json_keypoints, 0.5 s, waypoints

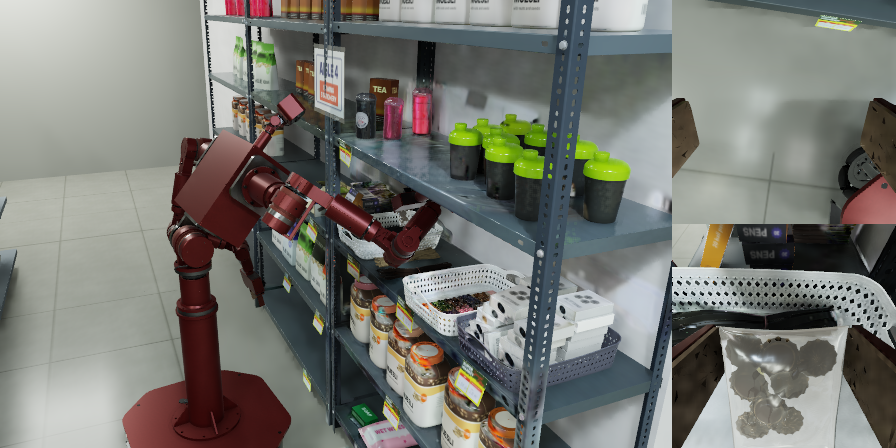R 702 -224 147, 14 83 -54, 99 -15 3, 53. L 382 405 -417, 23 0 -97, 1 -100 0, 74. Base. Head -30 56. Camera -483 -1848 814, 46 82 -34, 87 -49 0
{"right": {"points": [684.7, -323.8, 211.8, 665.3, -219.0, 145.6, 737.9, -229.8, 147.9]}, "left": {"points": [355.1, 404.8, -300.0, 382.8, 358.0, -416.9, 381.4, 452.0, -417.0]}, "base": [0.0, 0.0, 0.000], "head": [-0.524, 0.979]}

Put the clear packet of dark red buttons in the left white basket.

{"right": {"points": [692.4, -274.1, 169.1, 673.1, -204.8, 68.4, 733.3, -213.4, 69.3]}, "left": {"points": [355.2, 404.6, -300.1, 382.9, 357.8, -416.9, 381.7, 451.8, -417.0]}, "base": [0.0, 0.0, -0.001], "head": [-0.522, 0.977]}
